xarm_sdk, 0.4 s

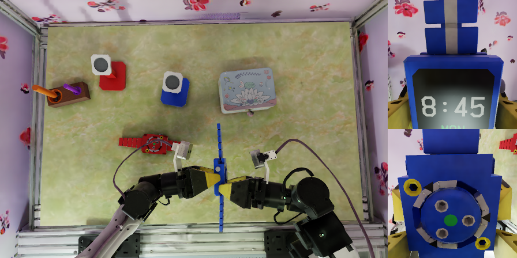R 222 -50 271, 16 97 -21, -2 -21 -98, 66. L 247 -36 267, 16 -97 20, 1 21 98, 66. Camera 307 20 862, 9 0 -100, -2 -100 0
right.set_servo_cartesian([222.4, -49.7, 270.8, -102.0, -0.7, -9.3])
right.set_gripper_position(602)
left.set_servo_cartesian([246.8, -35.8, 267.3, 78.4, 2.7, 8.8])
left.set_gripper_position(603)

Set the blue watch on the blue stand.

right.set_servo_cartesian([222.6, -49.7, 271.0, -101.5, -0.7, -9.3])
right.set_gripper_position(847)
left.set_servo_cartesian([245.6, -35.7, 269.6, 77.9, 2.0, 8.8])
left.set_gripper_position(472)
